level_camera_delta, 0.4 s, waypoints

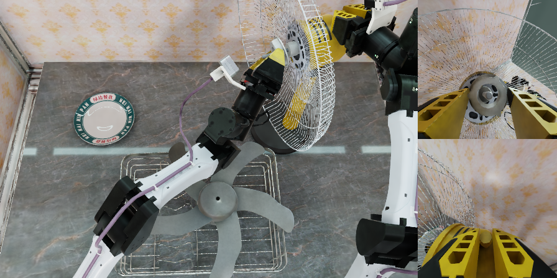R 270 571 563, -48 16 86, 88 0 48, 17. L 143 641 514, 45 -51 73, 5 -80 -59, 58. Camera 1029, 1 90 44, 100 -1 0

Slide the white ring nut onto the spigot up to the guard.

R500503500498500500483 L512511505497499506460
